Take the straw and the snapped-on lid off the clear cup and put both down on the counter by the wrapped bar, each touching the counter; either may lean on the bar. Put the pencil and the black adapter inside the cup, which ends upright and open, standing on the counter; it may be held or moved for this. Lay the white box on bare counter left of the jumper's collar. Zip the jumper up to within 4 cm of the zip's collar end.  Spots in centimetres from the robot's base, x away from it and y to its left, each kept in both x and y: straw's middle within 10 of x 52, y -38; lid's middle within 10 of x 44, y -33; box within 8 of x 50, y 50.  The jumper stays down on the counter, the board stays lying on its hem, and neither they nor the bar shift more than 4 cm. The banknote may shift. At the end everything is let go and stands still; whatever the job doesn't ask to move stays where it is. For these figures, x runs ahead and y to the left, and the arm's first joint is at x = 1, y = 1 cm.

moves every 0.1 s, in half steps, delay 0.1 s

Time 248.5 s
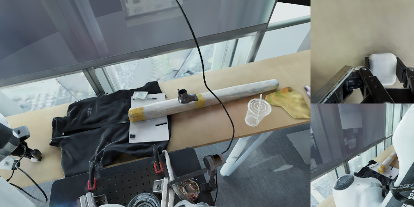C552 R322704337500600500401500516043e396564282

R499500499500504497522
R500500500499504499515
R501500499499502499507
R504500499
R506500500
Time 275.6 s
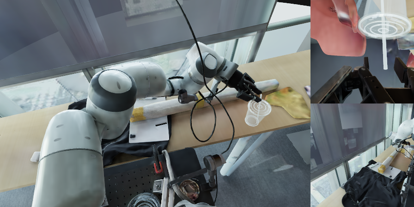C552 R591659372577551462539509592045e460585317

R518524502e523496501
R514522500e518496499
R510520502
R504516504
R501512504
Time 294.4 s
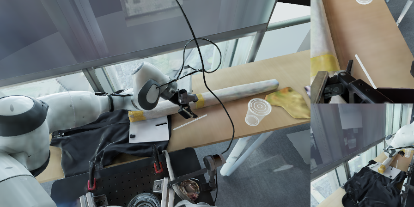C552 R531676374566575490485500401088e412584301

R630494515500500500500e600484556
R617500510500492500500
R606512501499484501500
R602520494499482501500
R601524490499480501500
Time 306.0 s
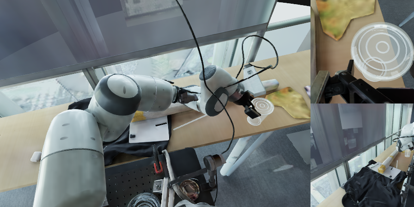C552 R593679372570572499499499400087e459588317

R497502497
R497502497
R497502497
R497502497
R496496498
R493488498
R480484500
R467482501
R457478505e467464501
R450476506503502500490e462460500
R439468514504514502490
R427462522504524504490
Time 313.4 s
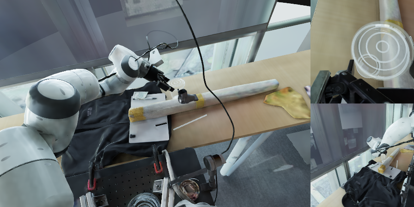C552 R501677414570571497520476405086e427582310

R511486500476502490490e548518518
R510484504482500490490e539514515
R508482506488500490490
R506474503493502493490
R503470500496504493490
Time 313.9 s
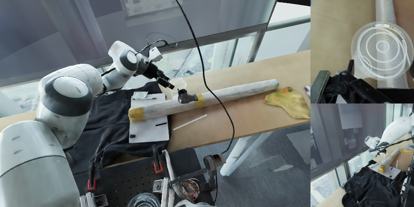C552 R501674415571569491521466408086e432582312

R502454496494504494490
R504438493494504494490
R507436490494504494490
R510440488496504493490
R513458482495504491490
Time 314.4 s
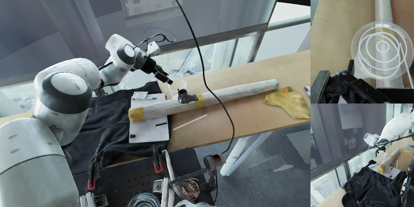C552 R499666418570570491521467408086e433579312

R515474478495504491490
R516486476493504490490
R513490476495504489490
R512490478495504489490
R512490480495504489490
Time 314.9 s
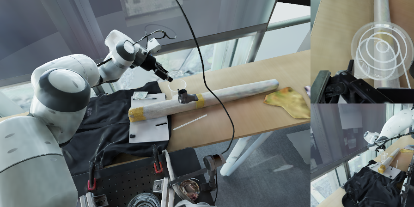C552 R500664417570571490521467408086e433577312

R510490485496502490490
R509492492497502491490
R509496497500500494490
R506500500
R506504503
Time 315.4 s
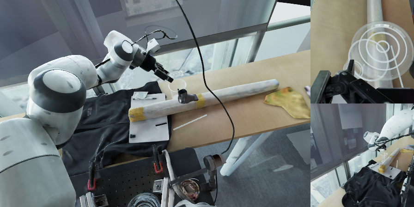C552 R501662415573568488518463409086e431577311

R501504504
R500504506
R498502507
R498502507
R498502507
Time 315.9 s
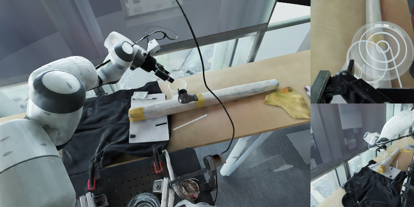C552 R502663414573567487518463409086e431577311

R497502506
R497502503
hold
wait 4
R506502478508510506490
R512500455517518509490
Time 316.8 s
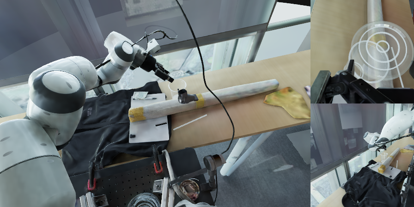C552 R501663415573567488518464408086e430577311

R526494409529536516490
R534486368539548524490
R535490337549560531490
R533498317553564535490
R529530310539558526490
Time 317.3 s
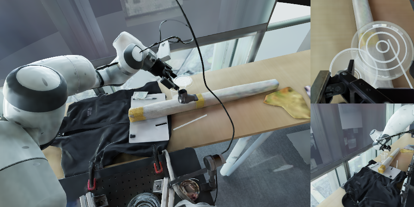C552 R509664403564576489498488401086e425569308

R526558312521552516490
R520588329508544509490
R518610350503538503490e485522495
R517612379501532501490e493542507
R524608403501528499490
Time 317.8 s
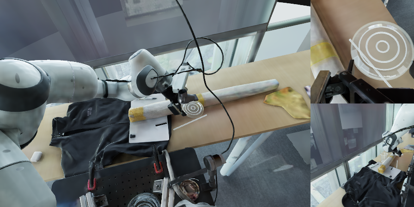C552 R517676372553582480467499406086e420562304

R524604433500518497490
R524604452501510499490
R518590472
R513578485
R506560500
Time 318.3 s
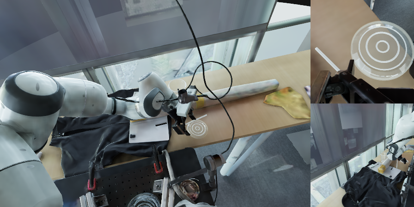C552 R521695359553581475457500410086e420572306

R503548509
R498540513
R498536513
R498528510
R500520508
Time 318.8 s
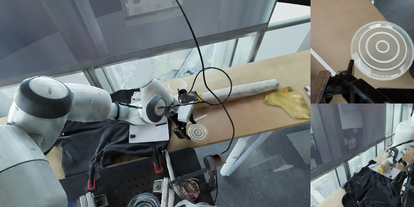C552 R521702358553581475457500410086e422577307

R500514508500500503514
R500512508
R498512507
R498510504
R500506503
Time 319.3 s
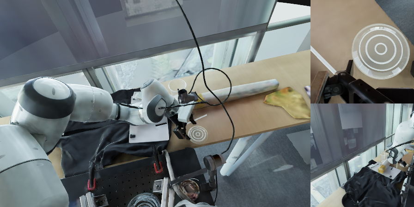C552 R521703359552581475457500410088e423578307

hold
hold
hold
hold
hold
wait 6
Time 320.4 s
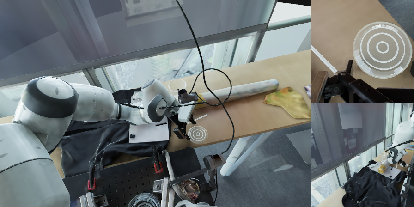C552 R521704359552582475457500410088e424578308

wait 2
R494474500
R489452503
R474416505
R459388506
R414388499504494518460
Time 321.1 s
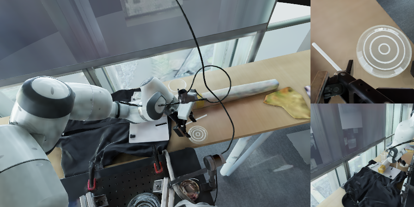C552 R521699361554581475458500409088e422576307

R376400491508486534460
R338424480511478550460
R317442476514472558464
R301454474518470566473
R297458475518468568483
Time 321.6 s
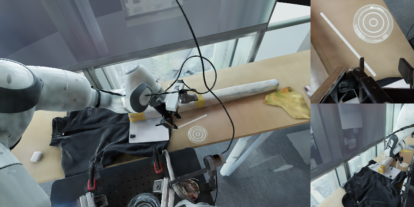C552 R500686363541590484469497405053e417556300

R298458477519468570492e564338442
R302458478521466568500e578356448
R319476479518474554500
R338494478515484539500
R372514476509492521500
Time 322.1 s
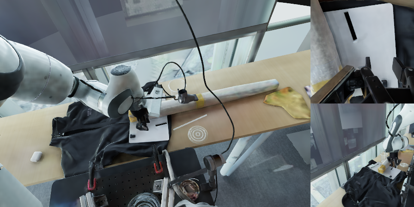C552 R463683361507600496489497401040e423535292

R400530476507496510500
R434530480506498503500
R461526485
R487516493506502497500
R502510496506504497500
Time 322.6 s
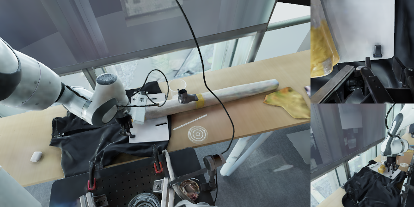C552 R445688358499600498493498400040e423533290

R510504499506504497500
R510502499504504499500
R510502499
R509502497
R509502497
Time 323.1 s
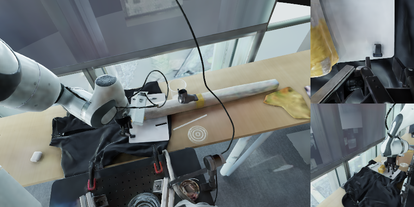C552 R445688358499600499492498400040e423534290

R506502497
hold
hold
hold
hold
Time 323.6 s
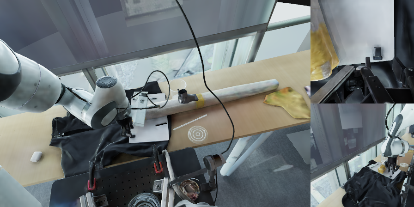C552 R446688357500600500491500400040e422534291

hold
hold
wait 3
R500518500
R500536500500498500500
R500548500
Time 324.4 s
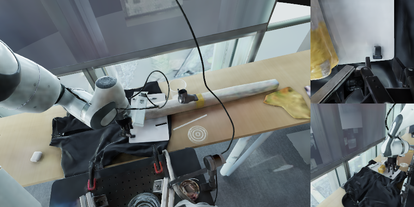C552 R445689357500600500492500400040e422534291

R500554503500496500500
R500548511
R500542517
R500534520
R500530520
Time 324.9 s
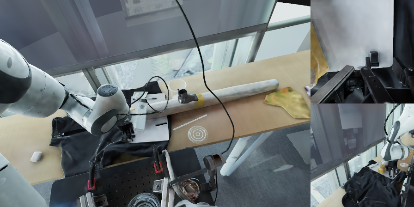C552 R446697355501600499493499400040e421539294

R498522518
R497514517
R497510517
R497506517
R497504517501500501460
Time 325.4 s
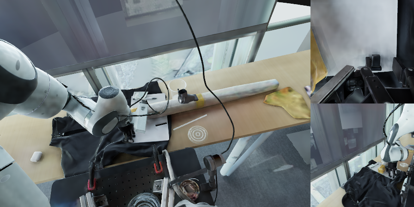C552 R446699355501600499494499400040e421541295

R497504514501500501460
R498506513501500501463
R500506508499500501473
R501504504499500501482
R500504500499500501483
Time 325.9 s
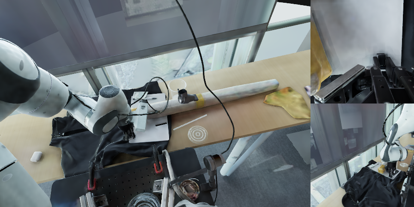C552 R445699357500600500493500400017e422542296

R497504497499500501483
R499504496497500500483
R499504496
R499504496
R499504496
R499504496
R499504496
R499504496
R499504496
R499504496
R499504496
R499504496
R499504496
R499504496
R499478496
R502452496
R506402497
R507356496
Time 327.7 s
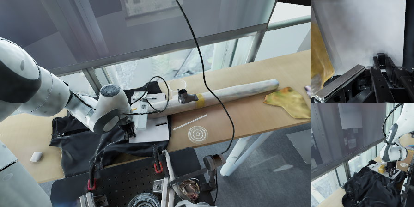C552 R446698358501600500494500400017e422541295

R517324503
R525312503498504504490
R556342527497522503490
R585376549494538500490
R609424573493546496490
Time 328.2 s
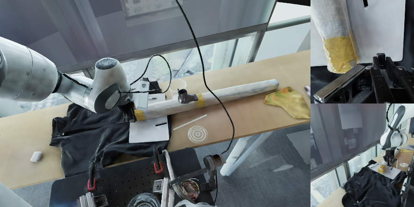C552 R453673367502600501492501400017e424529288

R621460598493548493490
R626486618493546490490
R633502628492546486490
R634508635492546483490
R634508641492544483490
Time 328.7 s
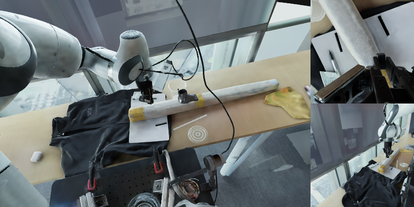C552 R475666385503600498466499406017e432535296

R628506638492544483490
R623504635492542483490
R606506617492530486490
R591510601495518489490
R565508577496510490490
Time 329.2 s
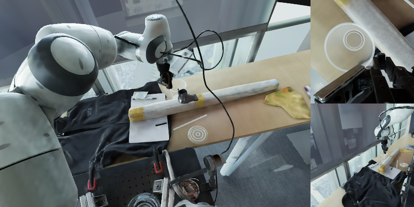C552 R500668409508599493444499417017e445557312

R544506558497506491490
R519498537496506493490
R504492524497504494490
R497486514497504494490
R497482508499504496490
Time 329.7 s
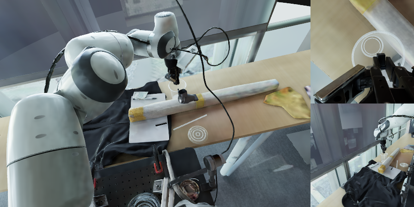C552 R506671415509599493444499417017e453567316

R498482504499506496490
R500482503499506496490
R500484500499506496490
R500488500
R500490497
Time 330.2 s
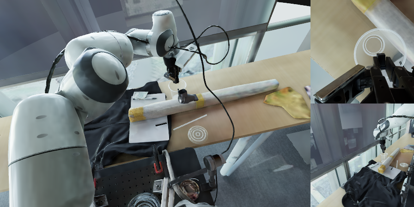C552 R505670416511599492442500418017e453567316

R500494497
R500494497
R499496496
R497496497
R497498497
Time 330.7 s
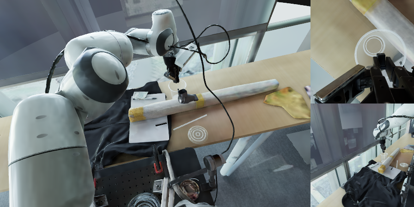C552 R506669416512599492442500419017e453567316

R497498497
R497498497
R497498497
R497500497
R499500496
R499502496
R499502496
R500500497
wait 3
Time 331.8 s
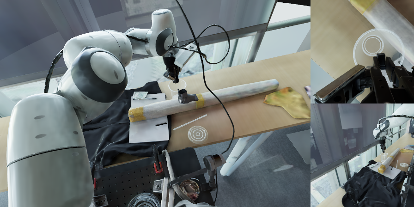C552 R505669416511599491441500419017e453567316

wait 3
R501522501
R501544501
R501566501
R503586506
R497584514
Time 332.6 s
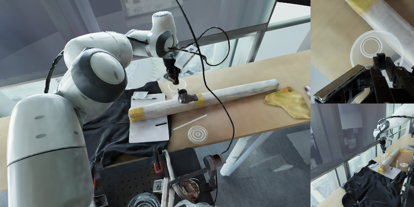C552 R505672414511599490441499419017e453568316

R492576521
R486556532
R479538542506500503490
R478528546506502503490
R478524543506502503490
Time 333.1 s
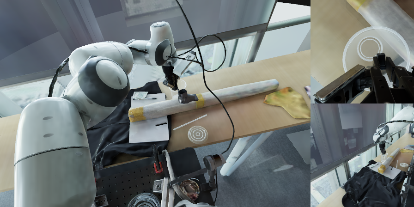C552 R503681414513599490443499418017e453573316

R478524538
R478526532
R478526529
R480526528
R485526522
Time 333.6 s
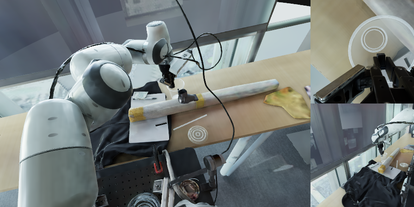C552 R499681419513599492443501418017e453576317

R491524517
R494524514500502503514
R495522513500502503506
R497522511500502503506
R497520511
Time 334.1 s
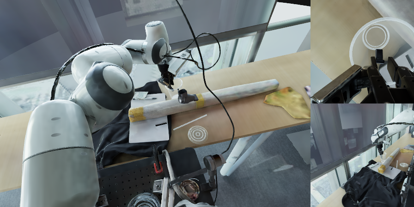C552 R498682420513599491443501418023e454578317

R495518513
R492508518
R487496521
R483492517
R486492511
